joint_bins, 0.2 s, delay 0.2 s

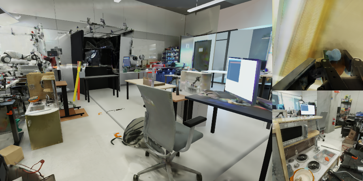R joints 31 45 8 -53 -7 101 17, 633 452 462, 5 3 -100, -35 93 1, 30. Camera 920 -2489 691, 47 86 -22, 88 -48 0

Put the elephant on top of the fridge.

128 129 128 129 128 127 129 188
